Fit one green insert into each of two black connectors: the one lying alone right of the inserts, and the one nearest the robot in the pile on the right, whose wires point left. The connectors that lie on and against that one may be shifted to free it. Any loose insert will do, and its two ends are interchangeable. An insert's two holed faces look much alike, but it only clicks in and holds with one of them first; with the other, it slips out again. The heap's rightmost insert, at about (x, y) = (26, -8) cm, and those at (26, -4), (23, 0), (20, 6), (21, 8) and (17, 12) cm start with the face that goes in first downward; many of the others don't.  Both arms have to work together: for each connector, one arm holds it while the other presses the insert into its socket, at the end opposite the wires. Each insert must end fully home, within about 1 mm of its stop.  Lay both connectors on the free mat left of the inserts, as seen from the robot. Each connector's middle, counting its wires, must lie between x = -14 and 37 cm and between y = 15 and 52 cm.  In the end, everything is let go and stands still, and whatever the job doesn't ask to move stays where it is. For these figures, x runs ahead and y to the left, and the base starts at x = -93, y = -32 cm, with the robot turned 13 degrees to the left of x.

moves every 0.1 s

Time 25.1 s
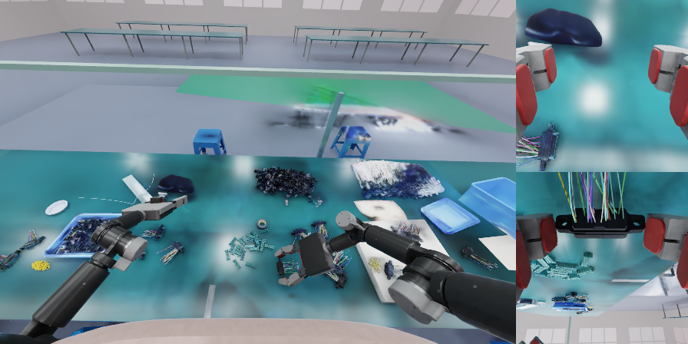C545 R534728318438578494506497400086e604606282 L398688386499566575600499502106e395625247 E500545

R499490499500500500506
R500498500501501499506e497493500 L500504500e502493499
R501500498501500499506e493491502 L500505500e502493499
R500497499499500500506 L500503499
R500499501499500501506 L501503500
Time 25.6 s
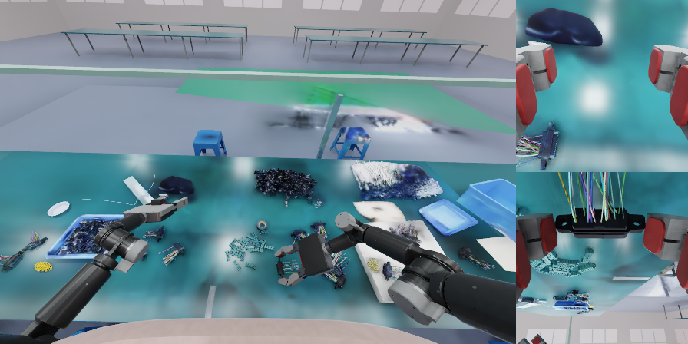C544 R533727318438578495505498400086e603604281 L397689386499566575600499501106e394623248 E500545

R500499500500500501506 L500503500
R500502500500500500506 L499504501
R500500500500500499506 L501502500
R500499500500500500506
R500499499500500500506
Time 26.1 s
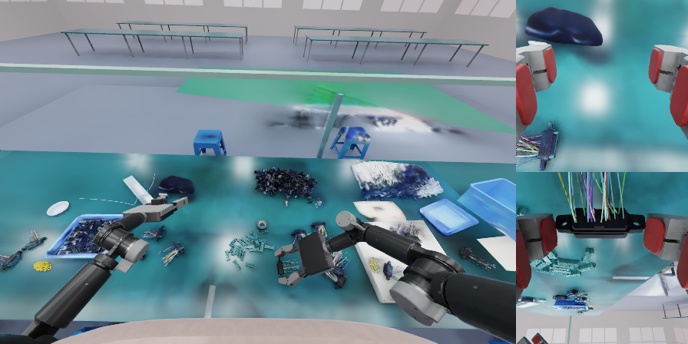C544 R533726319438578495505498400086e604604281 L397688387500566575600499501106e394623248 E500545

R501500499500500500506e496496501
R500500500500500500506e495495502
R502501500500500499506e493498499
R499500499500500500506e492500497
R500501499500500500506e492499498
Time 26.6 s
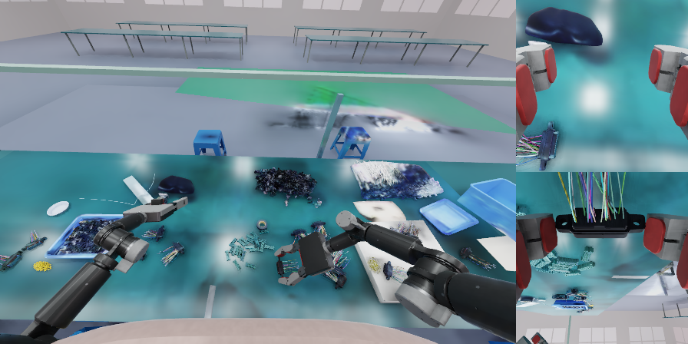C544 R533726319437578495505497400086e605604281 L397688387500566575600499501106e394623248 E500545

R501501499500500500506e490499498
R500501500500500500506e490499497
R500501500500500500506e489500497
R500500500500500500506e490500496
R500500500500500500506e490501496
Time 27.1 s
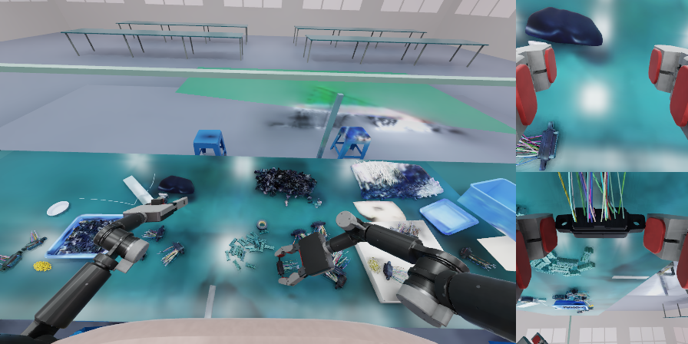C544 R533726319438578495505498400086e605603282 L397688387500566575600499501106e394623248 E500545

R500501499500500500506e489500496
R500501500500500500506e489500497
R500501500500500500506e489501496
R500500500500500500506e489501496
R500500500500500500506e489501496
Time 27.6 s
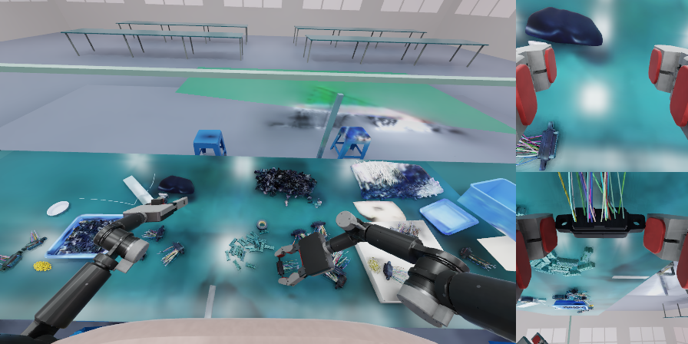C544 R533726318438578495505497400086e605603282 L397688387500566575600499501106e394623248 E500545

R500501500500500500506e489501496
R500501500500500500506e488501496
R500500500500500500506e489501496
R500500500500500500506e489501496
R500501500500500500506e489501496
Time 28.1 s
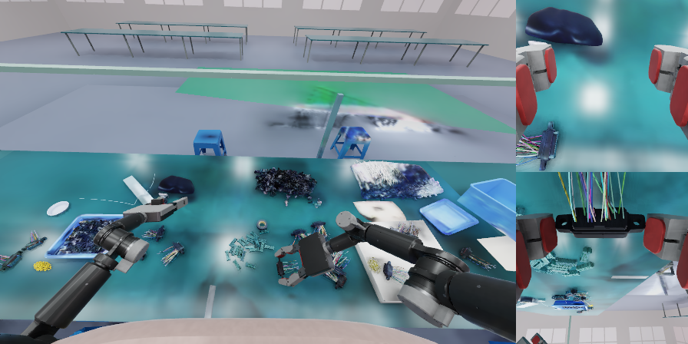C544 R533726318438578495505497400086e606603282 L397688387500566575600499501106e394623248 E500545

R500501500500500500506e489502495
R500500500500500500506e489502495
R500500500500500500506e489501496
R500501500500500500506e488501496
R500501500500500500506e488501496
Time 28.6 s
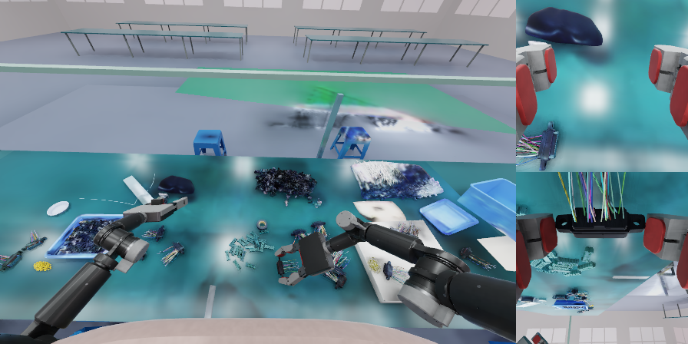C544 R533726319438578495505498400086e606603282 L397688387500566575600499501106e394623248 E500545

R500501500500500500506e489501496
R500500500500500500506e489501496
R500501500500500500506e489501496
R499501500500500500506e488501496
R500501500500500500506e489501496
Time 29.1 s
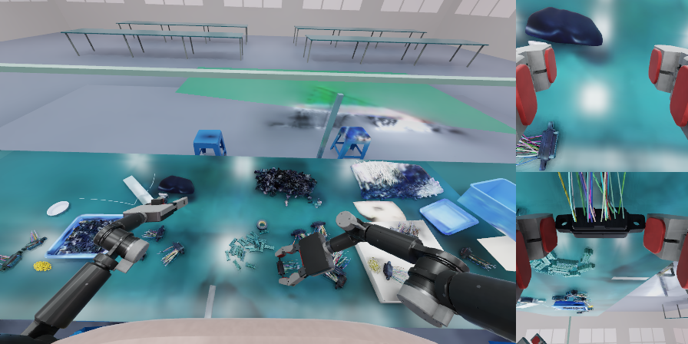C544 R533726318438578495505498400086e605603282 L397688387500566575600499501106e394623248 E500545

R500500500500500500506e490501496
R500500500500500500506e490501496
R480498498501499502506e495504497
R426487490503495506506e478511492
R364463480505493513506e459514488
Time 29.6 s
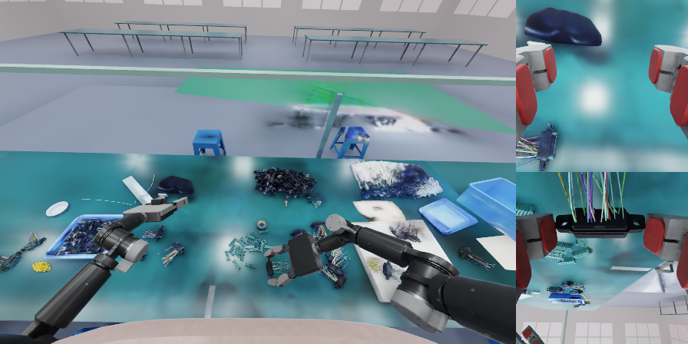C544 R512722316433574495509501400086e599605280 L397688387500566575600499501106e394623248 E500545

R333435471506493520506e452512485
R400455478503496513506e471506491
R422453481502498511506e479504491
R425449483503498512506e479503491
R456467489501499508506e487501495
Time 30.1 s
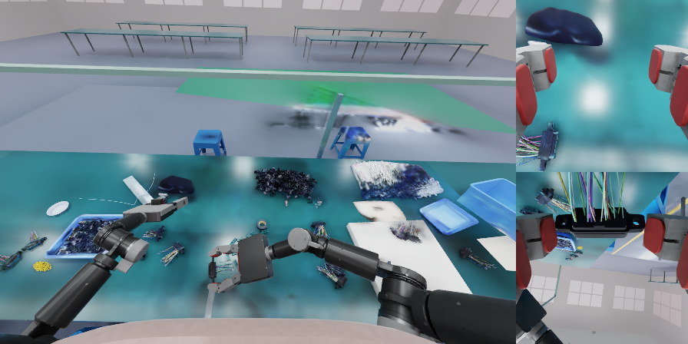C544 R460694306417556495513510401086e583608275 L397688387500566575600499501106e394623248 E500545

R494496499500500501506
R500501499500500500506
R500500500500500500506
R500500500500500500506
R500500500500500500506
R500500500500500500506
R500500500500500500506
R502502498499500500506e501501499
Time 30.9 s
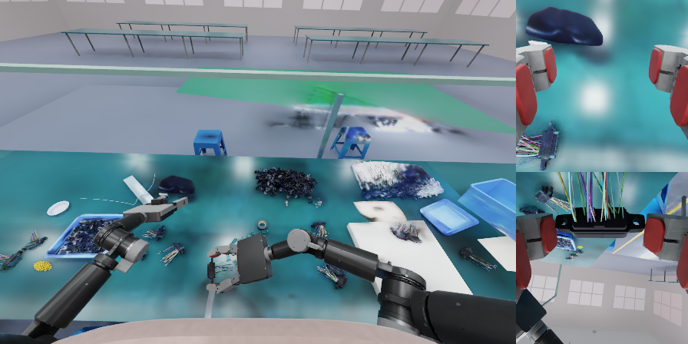C544 R459694306417556495513510401086e583608274 L397688387500566575600499501106e394623248 E500545

R509505493496501501506e505504497
R517507486492501503506e511508493
R523506481489502505506e514511490
R525500480487504508506e519514486
R527493482489504511506e521514483
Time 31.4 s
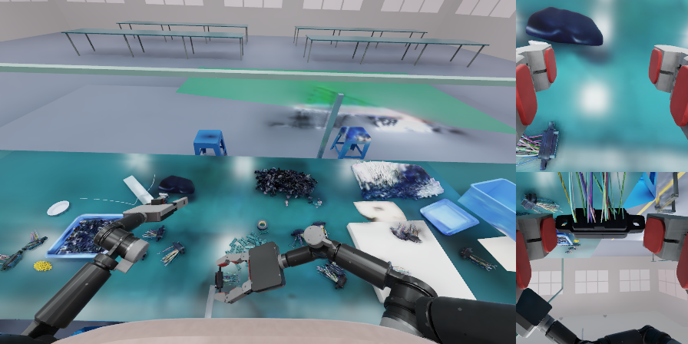C544 R468695298413548489510496401086e588613270 L397688387500566575600499501106e394623248 E500545

R528481490490507515506e524515481
R531472500492510517506e525514478
R534467510496511517506e524513477
R538465520501513517506e520510478
R542462528504515517506e518508479
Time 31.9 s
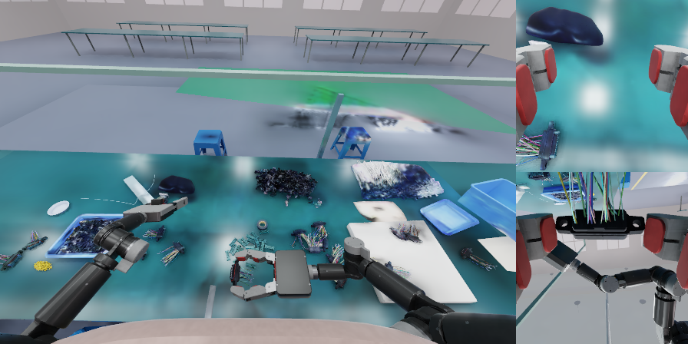C544 R487677302401513505493489401086e601619258 L397688387500566575600499501106e394623248 E500545

R543465530505515514506e516506481
R541470528506514511506e514505482
R533480521506511507506e510503487
R521488513504507504506e505502492
R508496504502502501506e502501496
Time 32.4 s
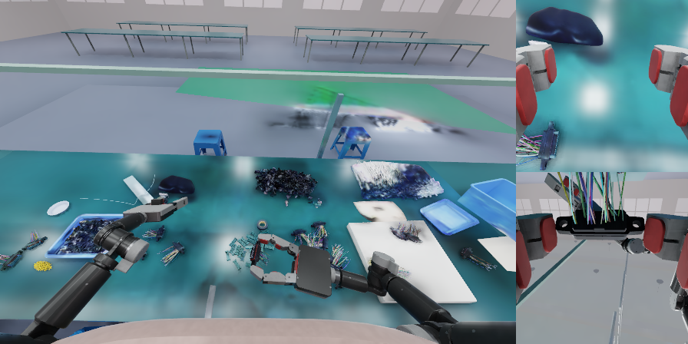C544 R504665312403497525476496403086e606621251 L397688387500566575600499501106e394623248 E500545

R502499501500500500506
R500501500500500500506
R500501500500500500506
R500500500500500500506
R500501499500500500506
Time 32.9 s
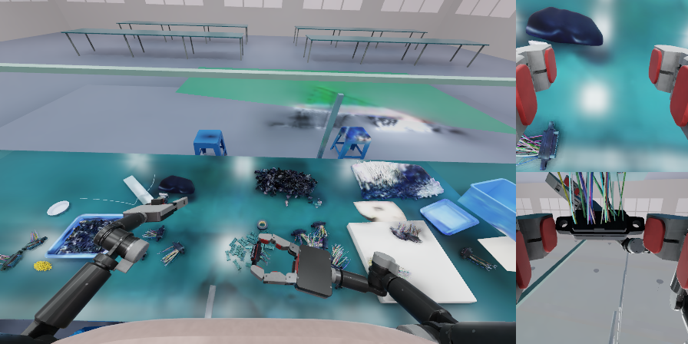C544 R504665312403497525476496403086e606621251 L397688387500566575600499501106e394623248 E500545

R500501500500500500506
R500500500500500500506
R500500500500500500506
R500501500500500500506
R500500500500500500506
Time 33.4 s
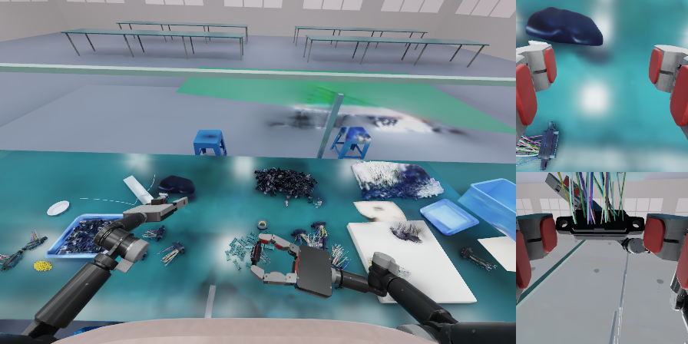C544 R504665312403497525476496403086e606621251 L397688387500566575600499501106e394623248 E500545

R500500500500500500506
R500501500500500500506
R500501500500500500506
R500500500500500500506
R500500500500500500506
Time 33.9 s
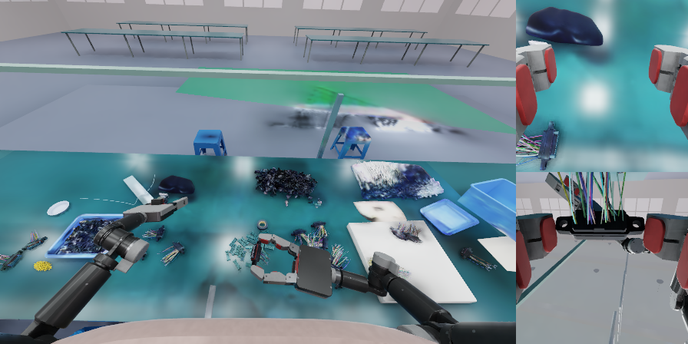C544 R504665312403497525475496403086e606621251 L397688387500566575600499501106e394623248 E500545

R500501500500500500506
R500501500500500500506
R500500500500500500506
R500500500500500500506
R500500500500500500506
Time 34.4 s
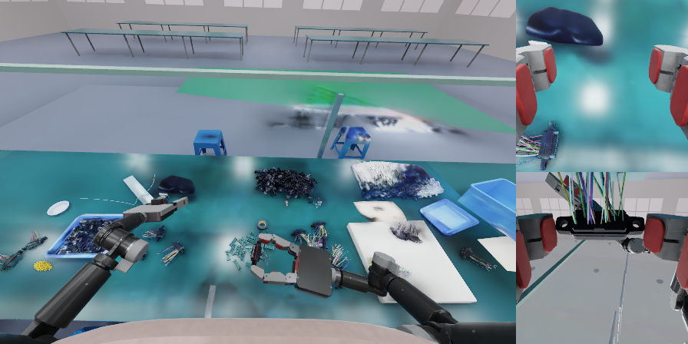C544 R504665312403497525475496403086e606621251 L397688387500566575600499501106e394623248 E500545

R500501500500500500506
R500501500500500500506
R500500500500500500506
R500500500500500500506
R500501500500500500506
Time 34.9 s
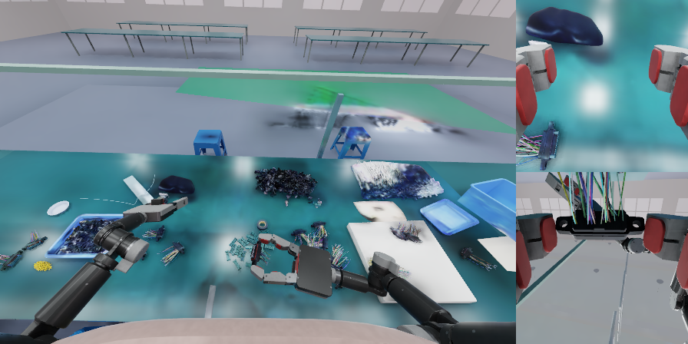C544 R504665312403497525475496403086e606621251 L397688387500566575600499501106e394623248 E500545

R500501500500500500506
R500500500500500500506
R500500500500500500506
R500501500500500500506
R500501500500500500506
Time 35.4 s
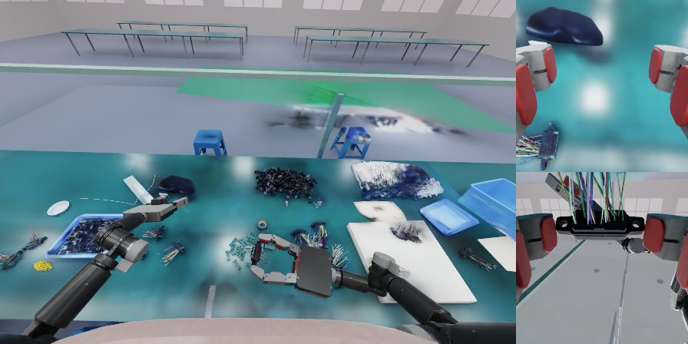C544 R504665312403497525475496403086e606621251 L397688387500566575600499501106e394623248 E500545

R500500500500500500506
R500500500500500500506
R500500500500500500506
R500501500500500500506
R500501500500500500506
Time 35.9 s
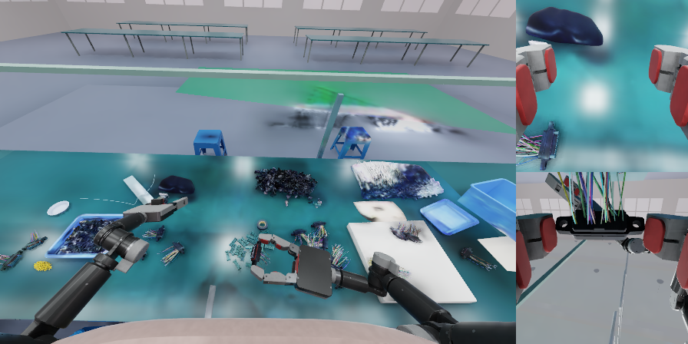C544 R504665312403497525475496403086e606621251 L397688387500566575600499501106e394623248 E500545

R500501500500500500506
R500500500500500500506
R500500500500500500506
R500501500500500500506
R500501500500500500506
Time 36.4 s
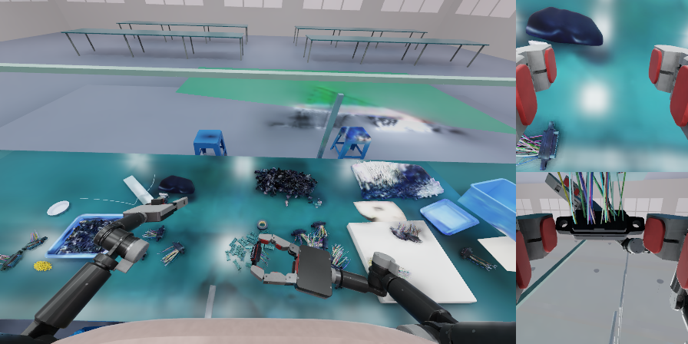C544 R504665312403497525476496403086e606621251 L397688387500566575600499501106e394623248 E500545

R500500500500500500506
R500500500500500500506
R500500500500500500506
R500501500500500500506 B501500494
R500501500500500500506 B501500488
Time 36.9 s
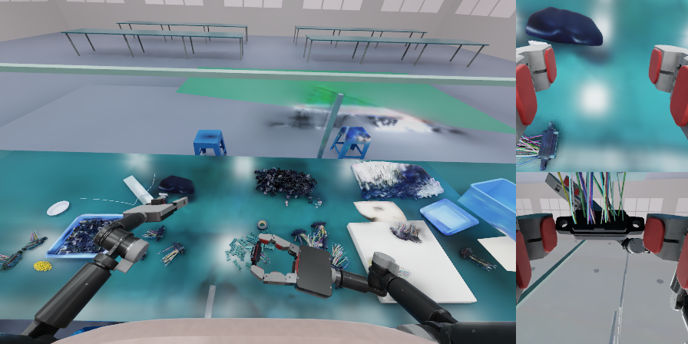C544 R504665312403497525475496403086e607621251 L398688387500566575600499501106e394623248 E500545

R500500500500500500506 B501500484
R500500500500500500506 B501499480
R500501500500500500506 B501499479
R500501500500500500506 B501499479
R500500500500500500506 B501499479
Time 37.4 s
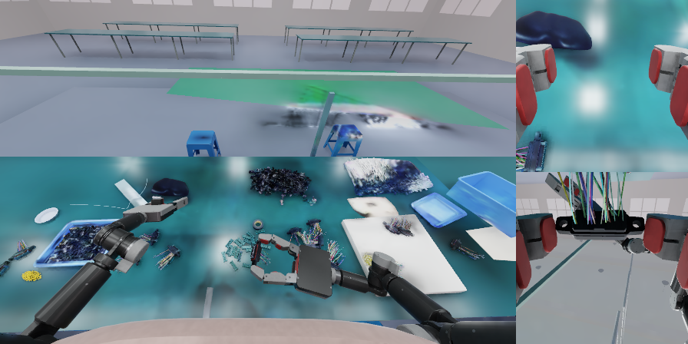C544 R505665312403497525475496403086e607621251 L398688387500566575600499501106e394623248 E500545

R500500500500500500506 B501499479
R500501500500500500506 B501499479
R500501500500500500506 B501498479
R500500500500500500506 B501498479
R500500500500500500506 B501498479
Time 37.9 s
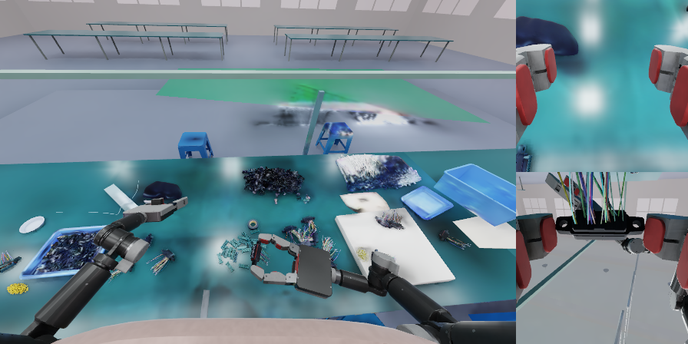C544 R503666312403497525475496403086e605622250 L397690386500566575600499501106e393624248 E500545

R500501500500500500506 B501499479
R500501500500500500506 B501499479
R500500500500500500506 B501499479
R500500500500500500506 B501498479
R500501500500500500506 B501498479
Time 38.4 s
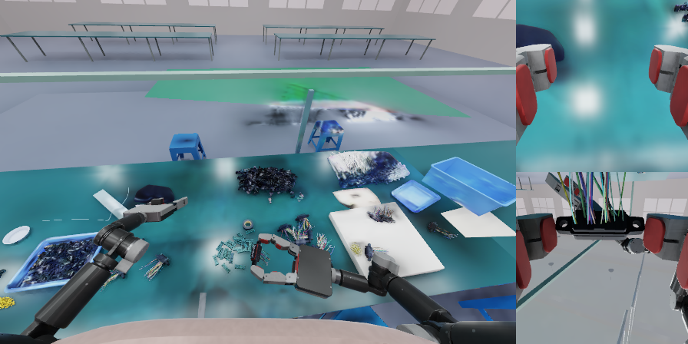C544 R503666312403497525475496403086e605622250 L396690386500566575600499501106e393624247 E500545

R500500500500500500506 B501498479
R501500500500500500506 B501499478
R500500500500500500506 B501499478
R500501501500500500506 B501499479
R500501500500500500506 B502498479
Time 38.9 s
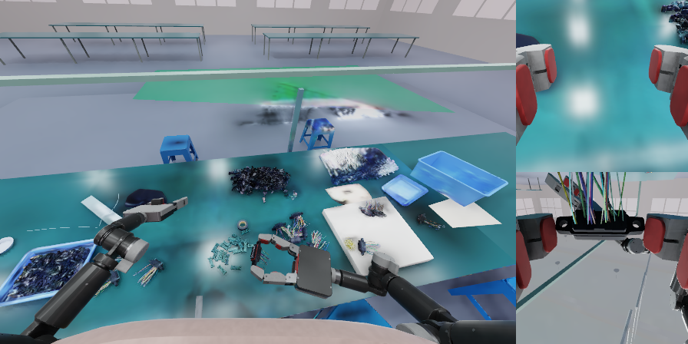C545 R502672309403497523477496403086e605628250 L394695382498566575600499503106e393630243 E500545

R500500500500500500506 B502498479
R500500499500500500506 B501498479
R500501500500500500506 B501499479
R500501500500500500506 B501499479
R500500500500500500506 B501499479
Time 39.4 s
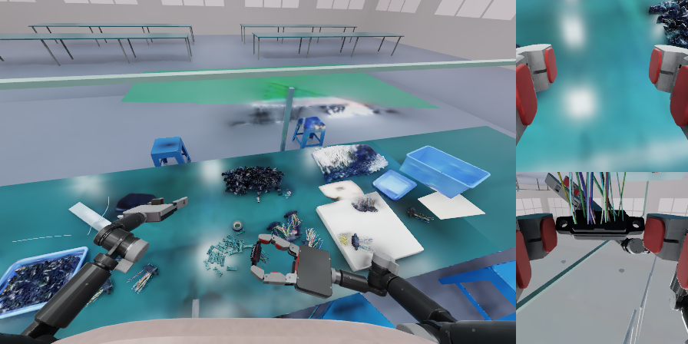C545 R502672309403497523477496403086e605628250 L394695382498566575600499503106e393630243 E500545

R500501500500500500506 B501499478
R500501500500500500506 B501498478
R500500500500500500506 B501498479
R500500500500500500506 B501498479
R500501500500500500506 B501499479
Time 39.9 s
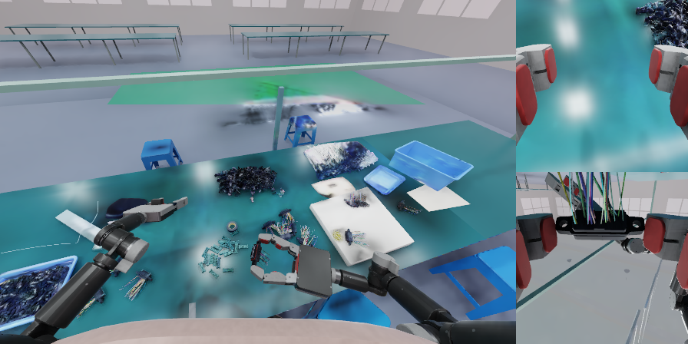C545 R502667311403497525475496403086e605624250 L396691386500566575600499501106e392626247 E500545

R501500500500500500506 B501499479
R500500500500500500506 B501499479
R500501500500500500506 B501499479
R500500500500500500506 B501499479
R500500500500500500506 B501498478
